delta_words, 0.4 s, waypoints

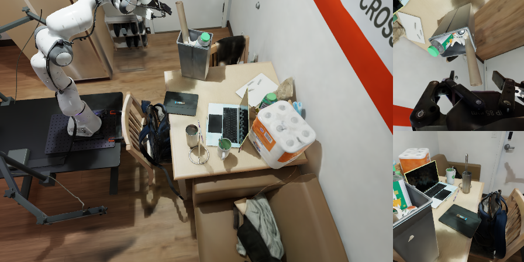R -174 912 1253, 46 80 40, -78 15 61, 80. Camera 1504, 0 89 46, 100 -1 0

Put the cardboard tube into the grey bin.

R left 8 down 1 near 20 tipaway 2 tipright 1 close 1
